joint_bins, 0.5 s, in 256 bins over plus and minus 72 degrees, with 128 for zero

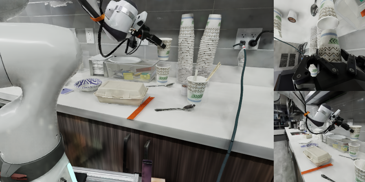R joints 39 31 -61 -110 -47 153 97, 679 -289 225, 30 -78 -55, 93 36 0, 78. Camera -250 -262 332, 92 12 -38, 12 -99 0

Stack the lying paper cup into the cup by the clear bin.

128 128 128 128 128 128 128 224
